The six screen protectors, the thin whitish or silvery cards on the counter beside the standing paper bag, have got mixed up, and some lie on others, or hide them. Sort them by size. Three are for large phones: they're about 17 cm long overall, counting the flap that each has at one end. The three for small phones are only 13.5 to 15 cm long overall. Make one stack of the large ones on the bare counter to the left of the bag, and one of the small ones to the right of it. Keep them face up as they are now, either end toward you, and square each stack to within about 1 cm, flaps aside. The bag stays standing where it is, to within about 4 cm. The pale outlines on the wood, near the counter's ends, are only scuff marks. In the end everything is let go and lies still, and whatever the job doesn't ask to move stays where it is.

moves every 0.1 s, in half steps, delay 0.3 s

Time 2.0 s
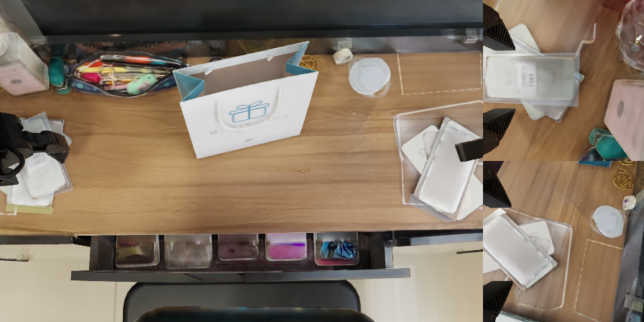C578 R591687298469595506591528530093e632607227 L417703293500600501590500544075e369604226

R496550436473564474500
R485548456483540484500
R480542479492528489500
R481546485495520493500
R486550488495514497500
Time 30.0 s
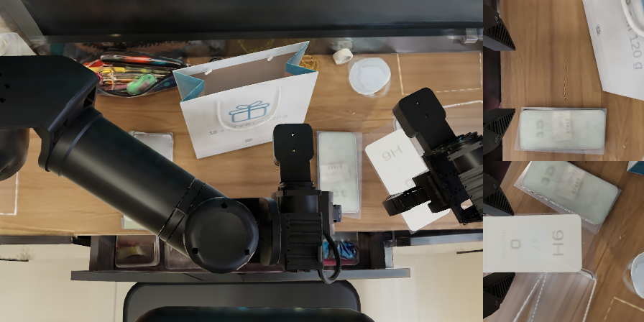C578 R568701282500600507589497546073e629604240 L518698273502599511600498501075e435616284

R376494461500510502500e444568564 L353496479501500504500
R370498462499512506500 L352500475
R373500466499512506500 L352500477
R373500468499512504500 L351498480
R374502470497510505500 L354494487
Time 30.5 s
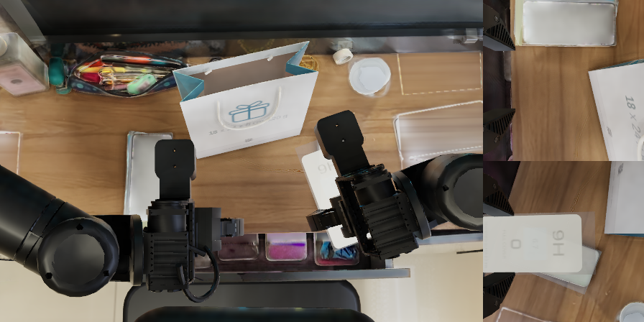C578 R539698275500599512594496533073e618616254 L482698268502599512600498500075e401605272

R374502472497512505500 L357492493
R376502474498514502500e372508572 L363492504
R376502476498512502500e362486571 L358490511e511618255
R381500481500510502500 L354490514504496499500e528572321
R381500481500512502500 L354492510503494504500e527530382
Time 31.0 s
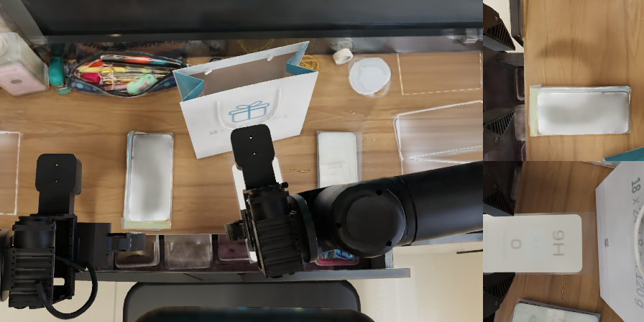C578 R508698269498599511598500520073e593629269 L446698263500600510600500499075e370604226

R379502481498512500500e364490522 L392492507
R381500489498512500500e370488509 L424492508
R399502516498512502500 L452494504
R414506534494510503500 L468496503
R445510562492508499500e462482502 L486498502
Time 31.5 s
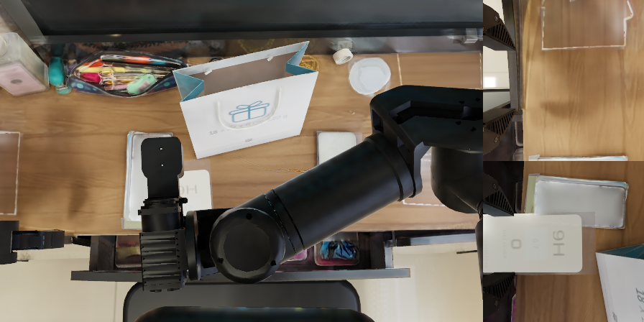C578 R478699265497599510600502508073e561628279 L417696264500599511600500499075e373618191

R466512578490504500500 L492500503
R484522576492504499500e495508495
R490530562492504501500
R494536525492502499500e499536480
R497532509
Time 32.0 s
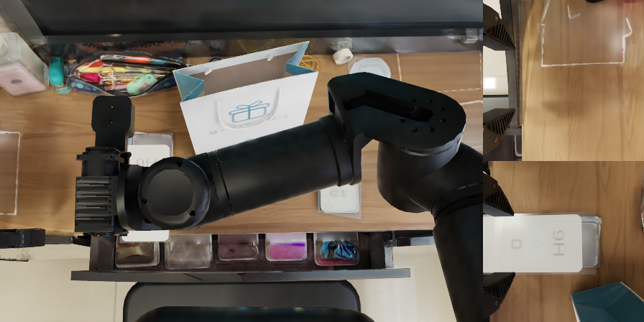C578 R463701279497600505600503502073e548627279 L412696264500599511600500500075e373619189

R497524492
R497514494
R495506495
R495502495
R495500495
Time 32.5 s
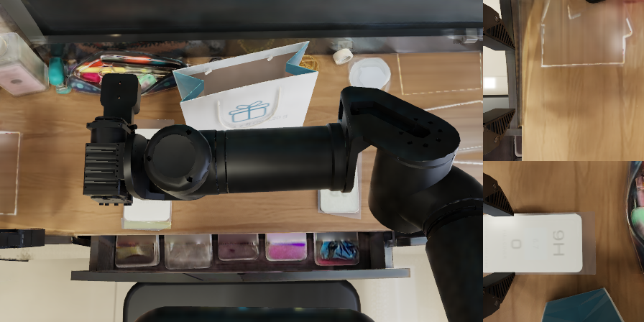C578 R462708285496600502600504500073e548634275 L412696264500599511600500500075e373619189

R495500495
R495500497
R495500497
hold
hold
hold
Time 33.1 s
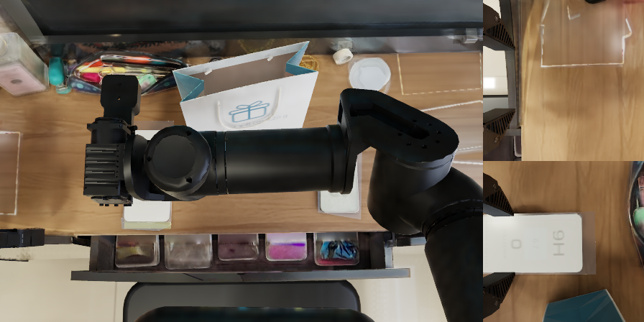C578 R462708285496600502600504500073e547634275 L412696264500599511600500500075e373619189

hold
R500500498500500500514
R500502500500500500513
R500498500500500500511e500478514
R500494500500500500505e499472516
R506474499
R507460491
R518452459e519472517
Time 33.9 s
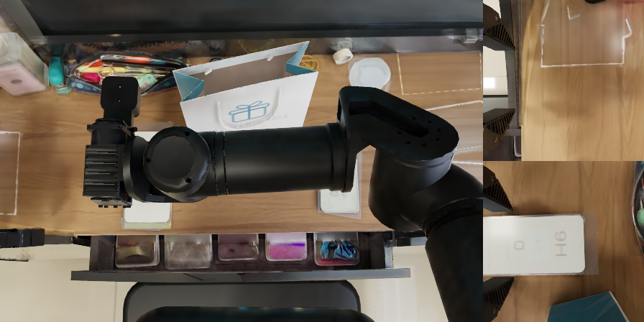C578 R461708284496600501600504500085e548633276 L412696264500599511600500500075e373619189

R527448431e525472518
R535462415
R535476413
R528488424
R522494438e500480510
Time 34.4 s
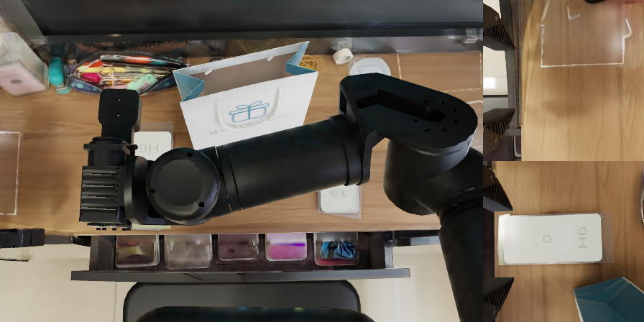C578 R465697274496600502600504500086e550628279 L412696264500599511600500500075e373619189

R518496463e496470513
R513496480
R507498491
R503500495e497488505
Re497488505
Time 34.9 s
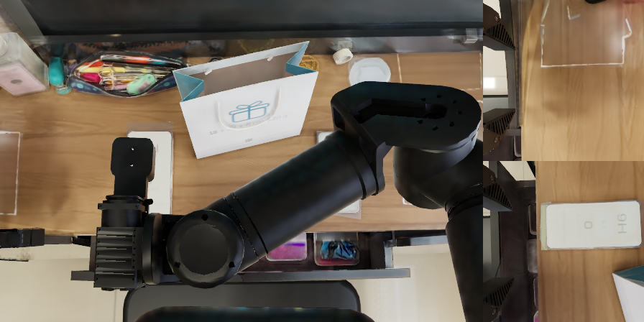C578 R470694259496600501600504500086e552626280 L412696264500599511600500500075e373619189

hold
hold
hold
hold
hold
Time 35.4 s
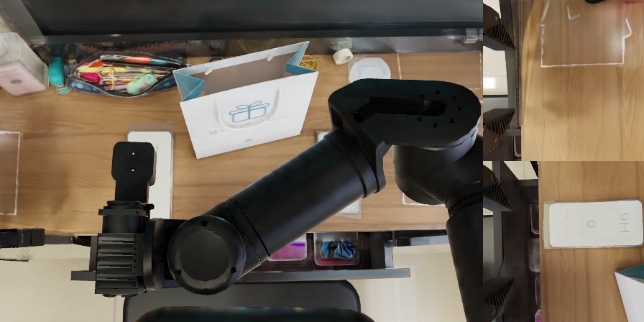C578 R470694258496600501600504500086e551624281 L412696264500599511600500500075e373619189

hold
hold
hold
hold
hold
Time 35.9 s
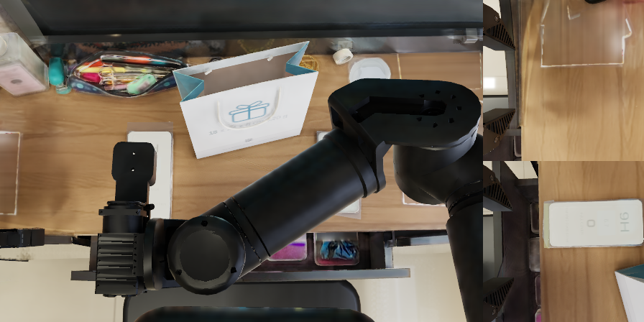C578 R471694258496600501600504501086e551624281 L412696264500599511600500500075e373619189

hold
hold
hold
hold
hold
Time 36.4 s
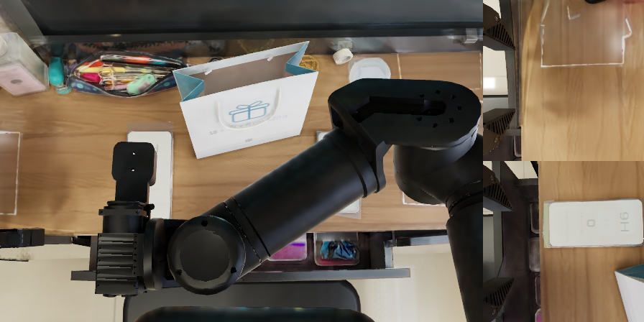C578 R471694258496600501600504500086e551624281 L412696264500599511600500500075e373619189

done
